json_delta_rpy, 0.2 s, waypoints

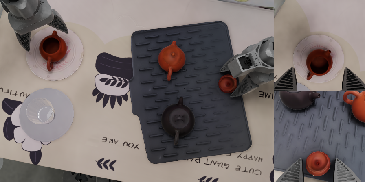R 388 -232 31, -14 25 -96, 87 49 0, 68. L 403 303 102, -6 -5 -100, 59 -81 0, 106. Base. Camera 91 -9 1035, 22 4 -98, 17 -98 0

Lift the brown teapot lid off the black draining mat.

{"right": {"position": {"x": -2.1, "y": -0.3, "z": -2.9}, "rotation": {"roll": -0.4, "pitch": 0.1, "yaw": 0.2}, "grip": 0.49}, "left": {"position": {"x": 0.1, "y": 0.3, "z": 0.0}, "rotation": {"roll": 0.1, "pitch": 0.0, "yaw": -0.1}, "grip": 0.90}, "base": {"forward": 0.0, "left": -0.1, "turn_left": 0.0}}
